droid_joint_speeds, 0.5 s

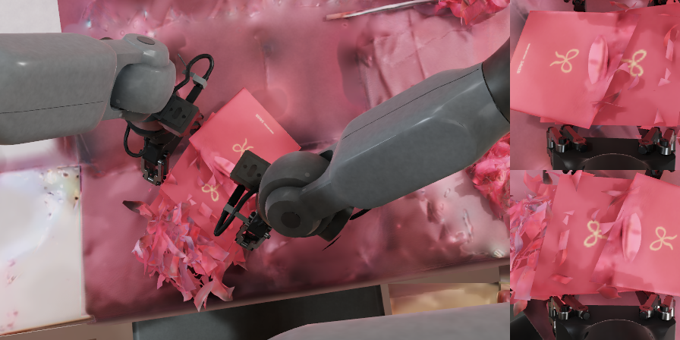R joints 26 69 -105 112 120 -20 38, 307 -11 11, 11 15 -98, 80 -60 0, 85. L joints 148 70 -68 -86 -31 8 37, 402 99 12, -13 -13 -98, -80 60 3, 84. Camera 116 16 1076, 24 -3 -97, -11 -99 0

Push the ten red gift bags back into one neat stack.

[0.08, 0.15, 0.01, -0.11, 0.14, -0.35, -0.08, 0.05, -0.08, 0.12, 0.08, -0.12, 0.17, 0.18, -0.03, 0.05]
